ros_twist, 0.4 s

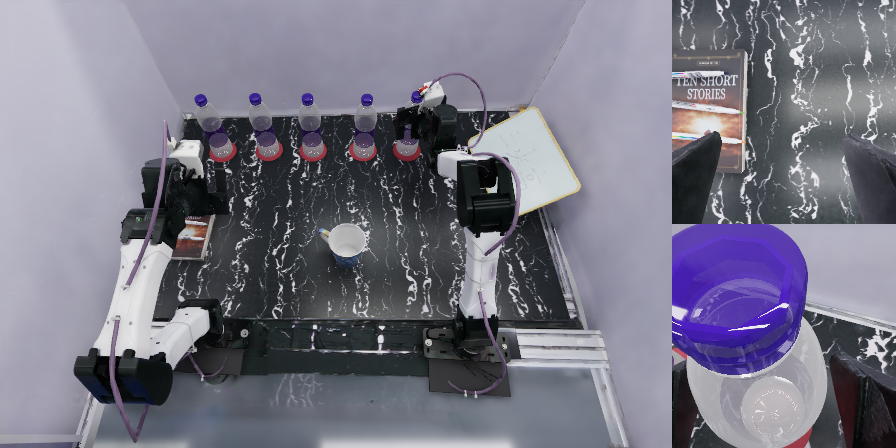R 623 -185 131, 92 36 -17, 37 -93 1, 90. L 260 311 229, 81 1 -58, 1 -100 0, 90. Camera -214 -38 958, 49 5 -87, 6 -100 -3

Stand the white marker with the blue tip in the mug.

right_twist: {linear: {x: 0.001, y: 0.002, z: 0.000}, angular: {x: 0.01, y: 0.01, z: 0.01}}
right_gripper: {position: 0.091}
left_twist: {linear: {x: 0.000, y: 0.000, z: 0.000}, angular: {x: 0.00, y: 0.00, z: 0.00}}
left_gripper: {position: 0.091}
